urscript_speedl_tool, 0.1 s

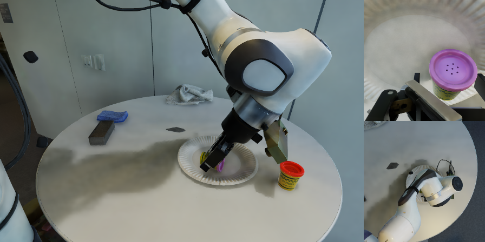R 82 315 413, -42 88 21, -46 0 -89, 75. Camera 339, 1 43 90, 100 -2 0

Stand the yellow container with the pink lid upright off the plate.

speedl(in_tool([-0.003, 0.004, 0.000, 0.00, 0.00, 0.00]), a=5)
rq_move(39)
